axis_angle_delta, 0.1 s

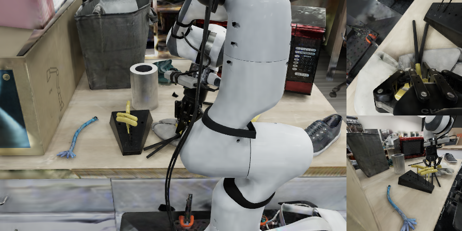R 390 100 40, -38 34 -86, 81 57 -13, 24. Camera -546 159 687, 85 -3 -53, -3 -100 0

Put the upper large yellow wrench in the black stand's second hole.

rotation: 0.43 0.46 0.78 0.1; gripper: 0.0
